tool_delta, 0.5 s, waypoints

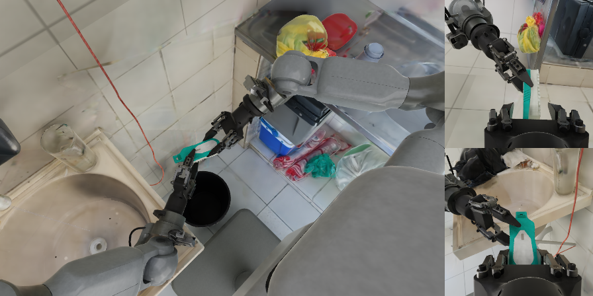R -44 741 308, -69 60 -41, -39 18 90, 45. L -77 743 281, 29 13 95, 8 98 -16, 61. Camera 871, 0 92 39, 100 0 0

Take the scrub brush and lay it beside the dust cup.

R458507448484501510455 L500501428499500500501
